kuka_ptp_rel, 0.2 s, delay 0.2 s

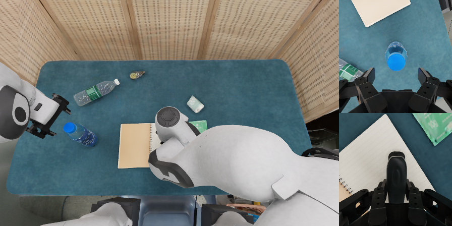R joints 37 11 2 -149 -3 159 27, 335 24 44, -1 -2 -100, -50 -86 2, 29. L joints 12 -31 13 -153 8 122 84, 332 411 261, 0 0 -100, -94 34 0, 76. Camera 150 15 867, 37 2 -93, 7 -100 0

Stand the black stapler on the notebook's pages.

R: PTP_REL {A1 0.29, A2 -0.06, A3 -0.20, A4 -0.02, A5 0.16, A6 -0.03, A7 -0.04}
R: GRIP(0.0)
L: GRIP(75.8)
